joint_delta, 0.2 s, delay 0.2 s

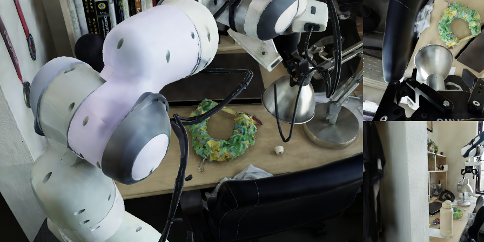R joints -15 -10 -10 -118 -5 118 17, 495 -245 390, 12 -11 -99, 66 75 0, 88. Camera -338 -253 1175, 61 19 -77, 28 -96 -1

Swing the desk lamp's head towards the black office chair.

R492575494548516528481500
